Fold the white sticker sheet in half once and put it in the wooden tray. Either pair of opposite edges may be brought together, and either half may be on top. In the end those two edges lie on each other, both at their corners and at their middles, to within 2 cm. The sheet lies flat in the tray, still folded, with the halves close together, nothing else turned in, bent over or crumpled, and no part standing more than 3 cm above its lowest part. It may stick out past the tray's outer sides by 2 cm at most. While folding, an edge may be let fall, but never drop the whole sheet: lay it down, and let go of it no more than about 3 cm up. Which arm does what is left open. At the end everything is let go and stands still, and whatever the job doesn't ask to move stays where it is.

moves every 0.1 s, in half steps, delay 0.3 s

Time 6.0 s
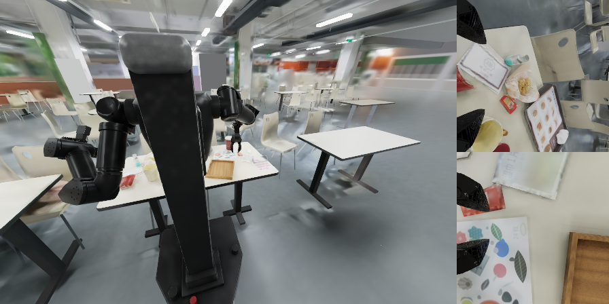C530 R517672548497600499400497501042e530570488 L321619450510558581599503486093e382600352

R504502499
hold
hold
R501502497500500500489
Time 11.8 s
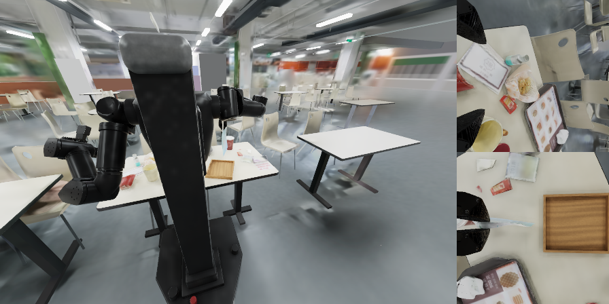C530 R489612538499600500401499513009e547555483 L321619450510558581599503486093e382600352

hold
hold
hold
hold
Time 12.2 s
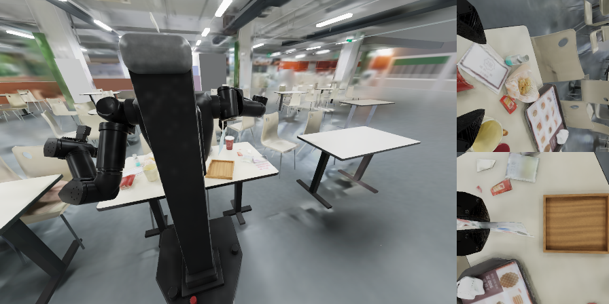C530 R490612538499600500401499513009e547555483 L321619450510558581599503486093e382600352

hold
hold
hold
hold
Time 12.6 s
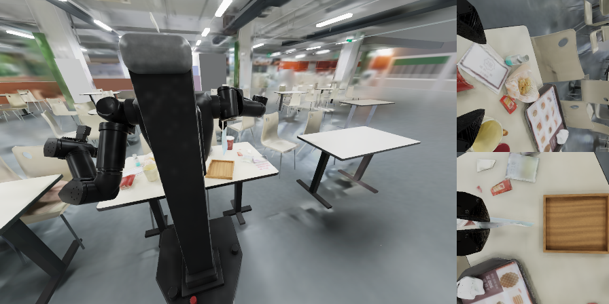C530 R490612538499600500401499513009e547555483 L321619450510558581599503486093e382600352

R503500497e503498497
R513500487e518496486
R524502471503502501492e537490471
R533506453e552484453
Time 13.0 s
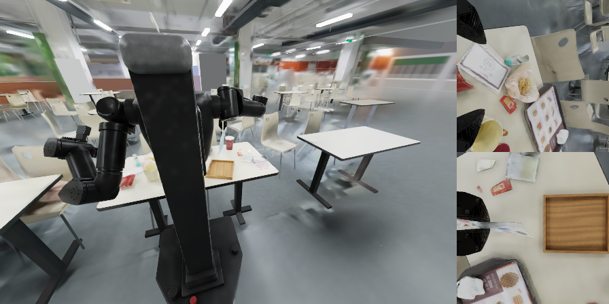C530 R490612538499600500401499513009e548555482 L321619450510558581599503486093e382600352

R543508438503500501492e561476442
R543508420503500501492e565468430
R545508405e566460419
R539506395501498497492e559452415
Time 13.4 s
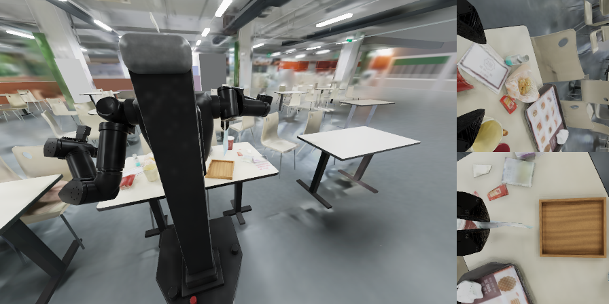C530 R494611533498600502401498514009e553553477 L321619450510558581599503486093e382600352

R532508386e552446414
R526508380497496497492e541442415
R521506384495496497492e531444420
R512504391e521444428
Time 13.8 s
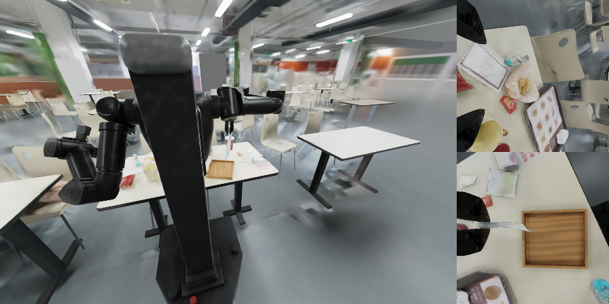C530 R503612513498600504401497514009e568543459 L321619450510558581599503486093e382600352

R508506403495498497492e512450439
R505504425495498497492e505462458
R502504455e501476477
R500502481e499490492
